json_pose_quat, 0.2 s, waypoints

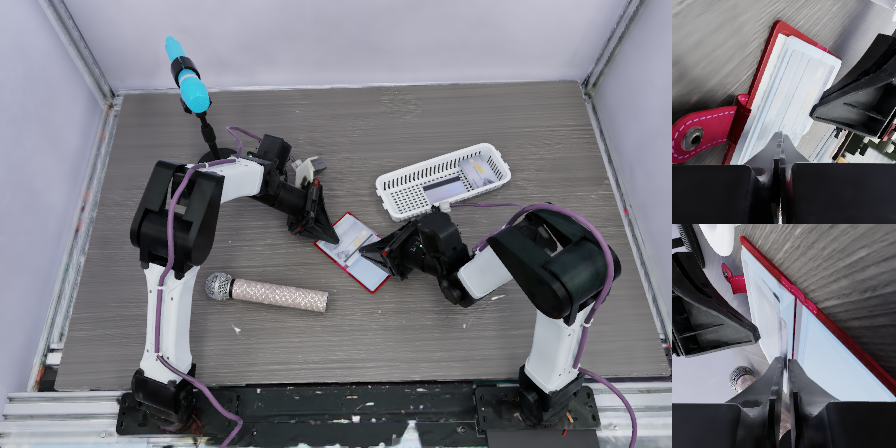R 301 -32 20, 59 62 -52, -36 -38 -85, 3. L 334 36 22, -12 -80 -59, -3 -59 81, 0. Camera -166 14 960, 49 2 -87, -1 -100 -2
{"right": {"position": [0.301, -0.032, 0.020], "rotation": [0.454, -0.811, 0.322, -0.181], "gripper": 0.003}, "left": {"position": [0.334, 0.036, 0.022], "rotation": [0.453, 0.889, -0.042, -0.046], "gripper": 0.000}}

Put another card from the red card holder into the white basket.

{"right": {"position": [0.286, -0.047, 0.022], "rotation": [0.449, -0.814, 0.323, -0.178], "gripper": 0.000}, "left": {"position": [0.337, 0.039, 0.018], "rotation": [0.445, 0.894, -0.040, -0.039]}}
